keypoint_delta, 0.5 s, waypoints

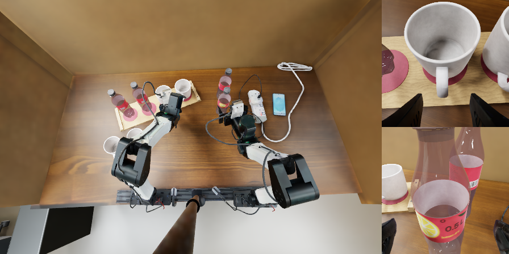R 160 727 376, -28 24 93, 96 -1 29, 93. L -147 778 416, -26 68 69, 94 1 34, 44. Camera 879, -3 94 34, 100 4 0

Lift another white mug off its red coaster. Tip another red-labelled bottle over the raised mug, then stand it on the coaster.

R483508542501497504512498500 L487524526498501498506502502
